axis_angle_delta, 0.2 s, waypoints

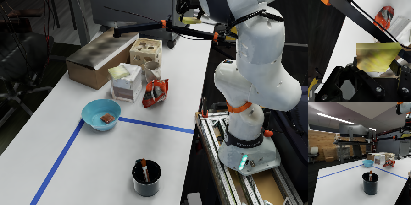R 504 91 400, 23 11 -97, -9 99 9, 74. Camera -671 390 987, 74 -9 -66, -12 -99 0

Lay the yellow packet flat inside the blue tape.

position: -4.0 0.5 2.0; rotation: -0.26 -0.20 -0.94 10.9; gripper: 3.5
